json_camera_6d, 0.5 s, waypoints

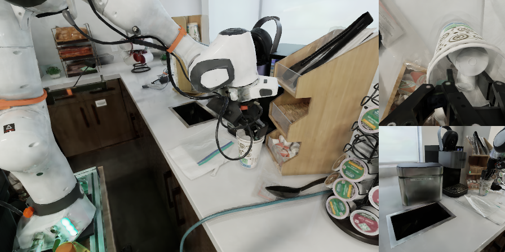R 211 38 665, 32 77 56, -41 -42 81, 37. Camera 482, -8 -87 -49
{"arm": {"position": [0.211, 0.038, 0.665], "rotation": [-0.857, 0.484, -0.178, -0.406, -0.422, 0.811], "gripper": 0.037}}

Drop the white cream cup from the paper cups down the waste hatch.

{"arm": {"position": [0.207, 0.033, 0.662], "rotation": [-0.857, 0.482, -0.183, -0.410, -0.422, 0.809], "gripper": 0.000}}
